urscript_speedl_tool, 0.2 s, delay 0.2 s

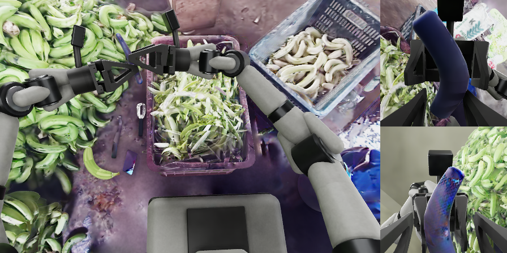R -122 467 320, -95 -28 -15, -32 76 57, 67. L -125 482 300, 90 19 39, 39 -75 -54, 40. Camera 1032, 3 95 31, 100 -3 0

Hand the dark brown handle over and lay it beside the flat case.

speedl(in_tool([-0.005, -0.005, -0.195, 0.01, 0.00, -0.01]), a=5) # right
rq_move(62) # right
speedl(in_tool([0.000, 0.000, 0.000, 0.00, 0.00, 0.00]), a=5) # left
rq_move(162) # left
